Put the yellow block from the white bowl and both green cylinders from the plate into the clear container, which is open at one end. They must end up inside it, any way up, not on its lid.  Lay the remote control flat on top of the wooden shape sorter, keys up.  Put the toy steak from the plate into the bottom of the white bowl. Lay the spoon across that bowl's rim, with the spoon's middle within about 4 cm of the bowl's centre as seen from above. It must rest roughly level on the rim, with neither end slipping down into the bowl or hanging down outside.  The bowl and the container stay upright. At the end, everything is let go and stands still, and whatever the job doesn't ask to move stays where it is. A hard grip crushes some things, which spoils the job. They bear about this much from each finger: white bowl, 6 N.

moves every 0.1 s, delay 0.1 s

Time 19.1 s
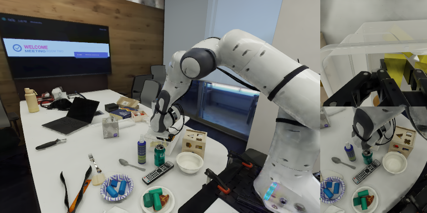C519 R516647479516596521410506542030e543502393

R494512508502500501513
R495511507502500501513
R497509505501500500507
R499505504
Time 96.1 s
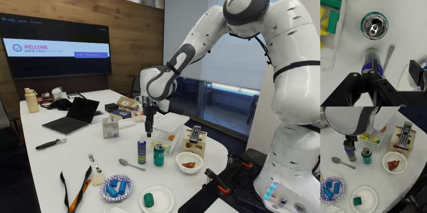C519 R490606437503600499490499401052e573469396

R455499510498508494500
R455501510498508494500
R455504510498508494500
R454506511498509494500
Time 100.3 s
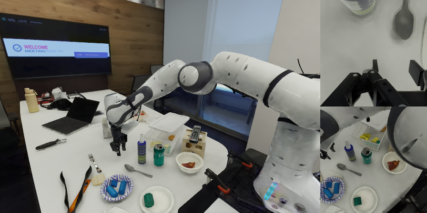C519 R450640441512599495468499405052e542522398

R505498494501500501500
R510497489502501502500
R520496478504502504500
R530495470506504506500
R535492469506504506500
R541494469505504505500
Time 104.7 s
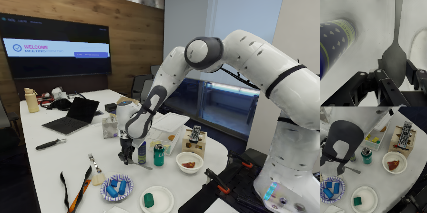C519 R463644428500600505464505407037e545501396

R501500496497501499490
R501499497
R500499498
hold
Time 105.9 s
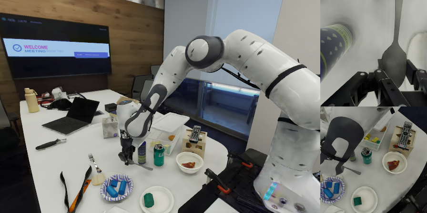C519 R463644426501600503463503407037e546501397

R499501502
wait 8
R502493497500499500490
R505484494
R512464487500497500490
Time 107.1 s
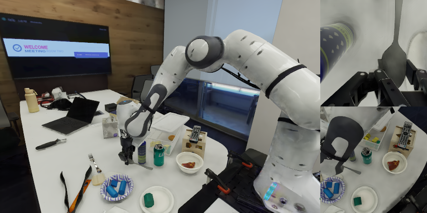C519 R463644427501600503464503407037e547500396

R520445481500496500490
R533429475500495499490
R533441478500496499490
R542438478500496499490
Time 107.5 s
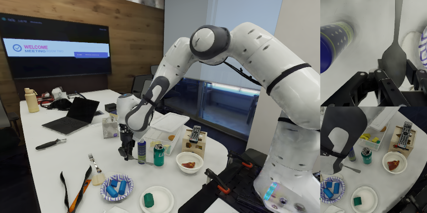C519 R465630424500600503467503406037e551490394

R552440479500496499490
R561438480499495499490
R552452484499496499490
R552459489500496499490
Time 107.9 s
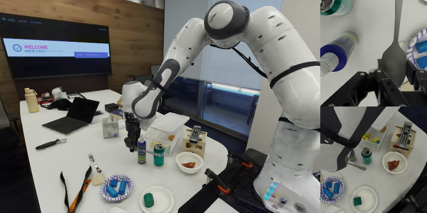C519 R474618421500600503471503404037e559477391

R552467491500496499490
R555474494500496500490
R557478498500497500490
R558485503501497501490
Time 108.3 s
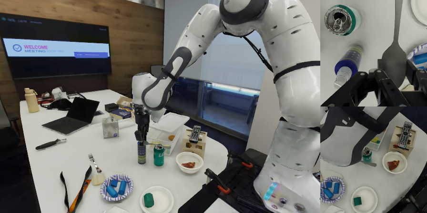C519 R486609422502600502474502403037e568468388

R556491507501497502490
R553496508501496503490
R550502509501496503490
R547507511502496503490
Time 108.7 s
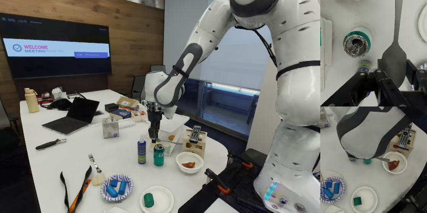C519 R501608426503600501477502403037e575463388

R544510512502496503490
R542515514502496503490
R540518515502496502490
R537521516503496502490
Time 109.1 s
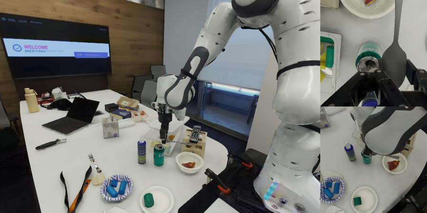C519 R513613432502600501480501402037e579463390

R533527516503496502490
R530532516502496503490
R528534515502496503490
R524537514502496503490
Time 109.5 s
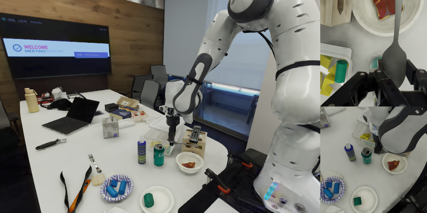C519 R525622439502600501482502402037e580466396

R519536512502497503490
R511528508501497503490
R503525505501498503490
R498523504502498503490
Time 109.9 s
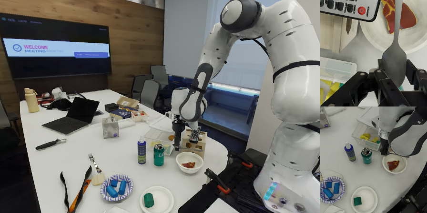C519 R531630441502600501483501402037e579471401

R496521503502498502490
R496520502502498502490
R495517501503498502490
R494513500503498502490
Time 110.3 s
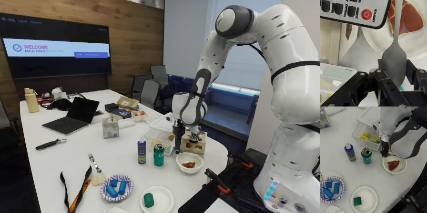C519 R532637442502600501484501401037e577476405

R494511500503499502490
R494510499502500502490
R494509499502500503490
R495510499502500503490
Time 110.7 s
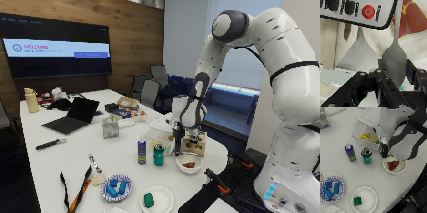C519 R532640443502600501485501401037e575478406

R495507499502500503490
R495504499502500502490
R494501499503500502490
R494500499503500502490
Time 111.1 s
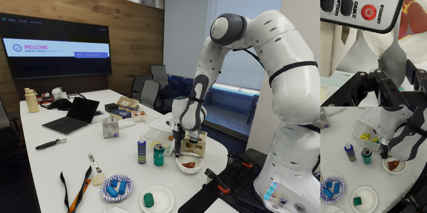C519 R532642443502600500485501401037e574480407

R495499498503500502490
R495499498502500502490
R497499497
R498500497
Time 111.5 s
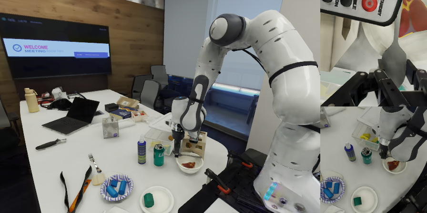C519 R531642443501600502485502401037e573480407

R500500497
R501499497
R502499498
R502499498
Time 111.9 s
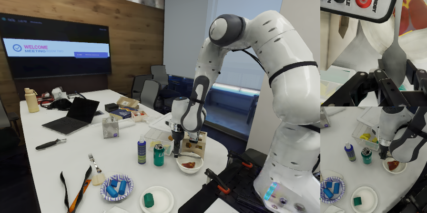C519 R531643443500600503485503401037e573480407

R501498499
R501498499
R500498500
R500498500
R500498500
R500498500
R500498500
R500498500
R500498500
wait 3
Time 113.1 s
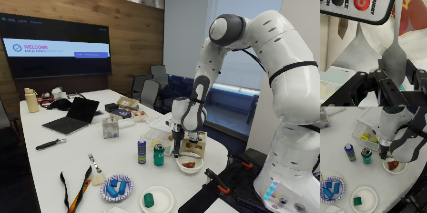C519 R531642443500600503485503401037e573480407

hold
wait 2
R500500500500500500518
R500500500500500500518
R500500500500500500518
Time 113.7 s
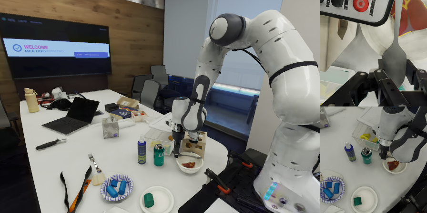C519 R531642442500600503485503401041e573480407

R500500500500500500511
hold
hold
hold
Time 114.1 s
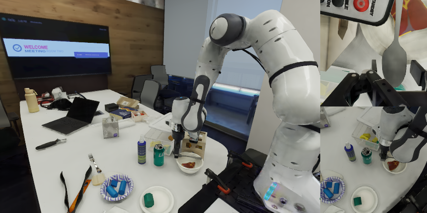C519 R531642442500600503485503401055e574479406

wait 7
R500493500
R500486500
R500469500
R501455499
R504443499
R507436498
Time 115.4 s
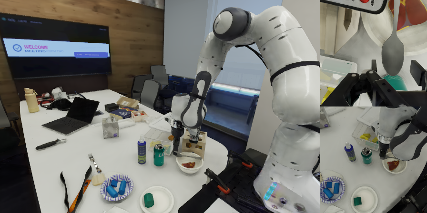C519 R529635443499600504485504401055e576475404

R509444498
R509455496
R509473495
R507487495
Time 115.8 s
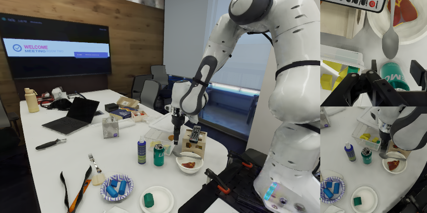C519 R529619444499600505484505401055e584465396

R505496496
R504500498
R503501499
hold
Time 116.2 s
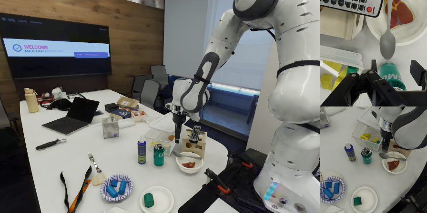C519 R531617442500600504484504401055e586463394

hold
hold
R498500501
R498500501
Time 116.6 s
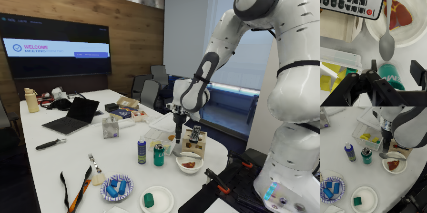C519 R531617442500600503485503401055e586463395

R498500502
R499500502
R499500502
R499500502
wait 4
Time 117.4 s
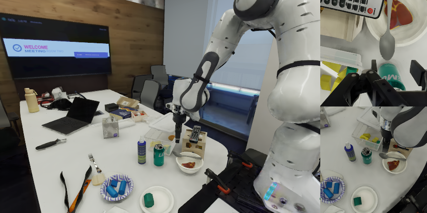C519 R531617442500600503485503401055e586463395

hold
hold
hold
hold
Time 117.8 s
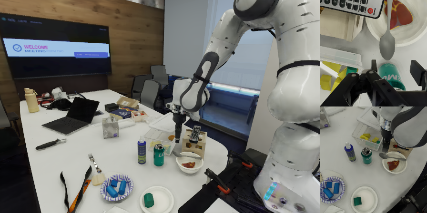C519 R531617442500600503485503401055e586463395

hold
hold
hold
hold
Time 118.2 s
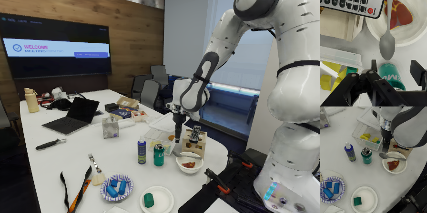C519 R531617442500600503485503401055e586463395

hold
hold
hold
hold
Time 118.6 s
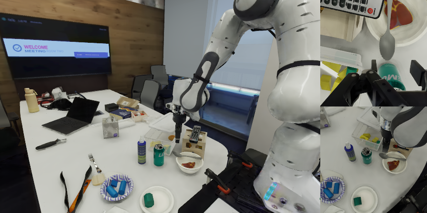C519 R531617442500600503485503401055e586463395

done
